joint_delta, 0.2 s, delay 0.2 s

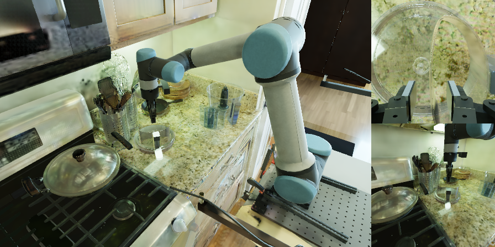R joints -177 -67 90 -113 -90 130, 620 166 157, -1 0 -100, -80 60 1, 30. Camera -47 757 755, 51 -63 -59, -78 -63 0

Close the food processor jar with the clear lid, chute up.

R499525534440500499500
